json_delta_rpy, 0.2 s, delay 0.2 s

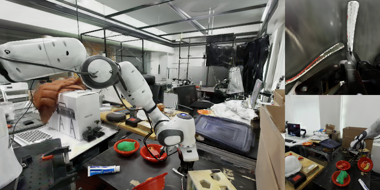R 710 -191 29, 16 3 -99, 98 12 16, 7. Camera 168 -564 577, 56 80 -20, 82 -57 0

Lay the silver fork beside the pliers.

{"arm": {"position": {"x": -0.4, "y": 0.2, "z": 0.0}, "grip": 0.00}}
